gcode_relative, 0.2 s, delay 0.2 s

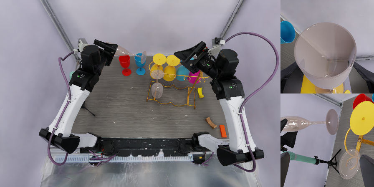R 304 -163 462, 83 55 -13, 21 -51 -84, 87. L 387 160 441, 97 -10 -22, 15 -47 87, 52. Camera -162 11 973, 49 2 -87, -1 -100 -3

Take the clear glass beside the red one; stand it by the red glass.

T1 G91 G1 X-1.9 Y8.0 Z-3.8 A-4.6 B-1.3 C3.0 S87.0
T2 G91 G1 X6.3 Y4.5 Z-21.1 A5.2 B0.9 C0.3 S38.5
